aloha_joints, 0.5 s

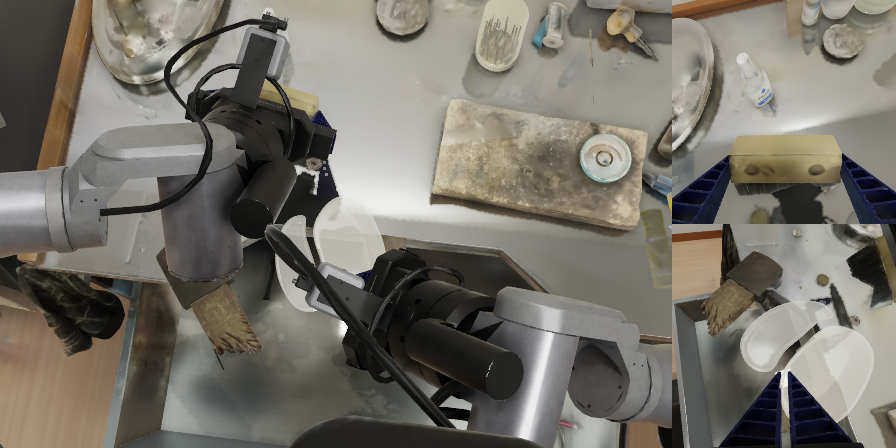R joints -47 -36 42 -142 -48 88 -78, 279 45 76, 28 61 -74, 95 -27 13, 8. L joints -79 66 -73 -121 42 70 14, 487 144 79, 68 -7 -73, -17 -98 -7, 96. Camera 154 12 861, 24 6 -97, 12 -99 -3
[-1.375, 1.154, -1.273, -2.111, 0.741, 1.216, 0.247, 0.93, -0.819, -0.636, 0.734, -2.480, -0.830, 1.527, -1.364, 0.08]

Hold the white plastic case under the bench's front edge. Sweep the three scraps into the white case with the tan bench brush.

[-1.375, 1.154, -1.273, -2.110, 0.741, 1.216, 0.247, 0.54, -0.766, -0.503, 0.954, -2.449, -0.560, 1.530, -1.275, 0.00]
